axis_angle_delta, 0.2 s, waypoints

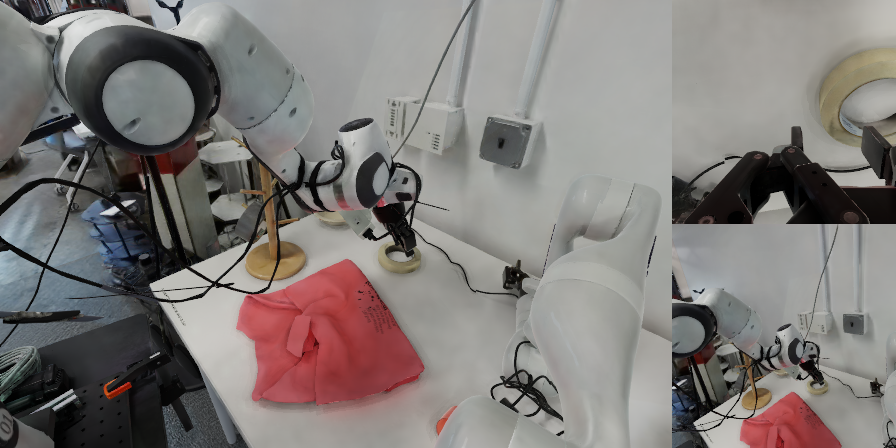R 786 107 93, 39 -9 -92, 17 99 -3, 48. Camera 292 -408 598, 43 73 -53, 86 -50 0

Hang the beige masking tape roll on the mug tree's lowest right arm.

position: 0.5 0.7 -1.2; rotation: 0.76 0.59 -0.28 2.1; gripper: 4.8
